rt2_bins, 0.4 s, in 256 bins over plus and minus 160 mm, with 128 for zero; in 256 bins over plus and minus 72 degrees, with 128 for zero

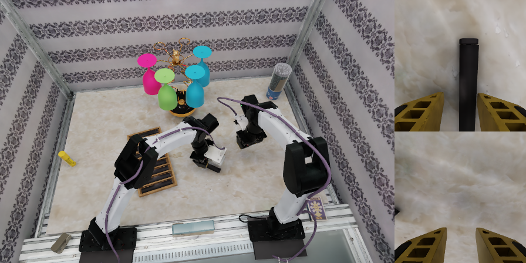R 322 -239 95, 7 2 -100, 34 -94 1, 30. L 286 -73 30, -14 -27 -95, -87 50 -1, 34. Camera -127 -14 933, 53 -2 -85, -5 -100 0

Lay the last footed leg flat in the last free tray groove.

0 128 128 128 128 128 128 175 128 128 126 128 128 128 158
